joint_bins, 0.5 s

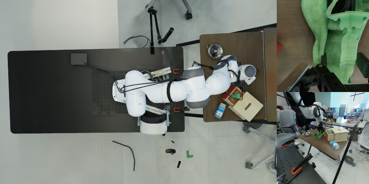R joints 6 56 6 -88 -11 150 18, 696 145 29, 9 2 -100, -2 100 2, 50. Camera 12 55 1991, 0 -3 -100, 100 2 0

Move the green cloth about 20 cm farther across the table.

128 93 131 109 132 112 128 152
